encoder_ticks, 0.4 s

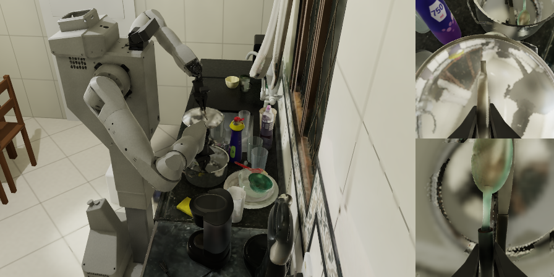R joints -60 -39 94 117 27 -46 80, 375 -36 79, 2 -4 -100, 82 57 -1, 14. L joints 58 102 -86 -139 53 28 22, 324 276 230, 29 -51 -81, -88 -48 0, 13. Camera 646 -1518 1281, -14 81 -56, 99 16 0
1370,1600,3123,3376,2357,1523,2957,14,2709,3208,1064,466,2647,2368,2294,13

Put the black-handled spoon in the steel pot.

1416,1604,3094,3356,2396,1542,2961,0,2709,3208,1064,466,2647,2368,2294,0
